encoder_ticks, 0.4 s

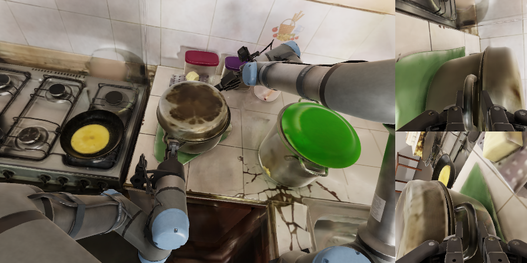R joints -93 -128 -89 -60 150 -27, 661 -322 119, -2 86 -51, 33 -47 -82, 19. L joints -138 -129 -119 42 123 -98, 449 -96 124, 91 -19 -37, 33 -20 92, 22. Camera 80 3 751, 52 -26 -81, -27 -95 13
989,594,1034,1368,3751,1735,19,479,579,690,2526,3451,928,22

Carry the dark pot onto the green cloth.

989,594,1034,1369,3751,1735,38,479,578,690,2526,3451,928,38
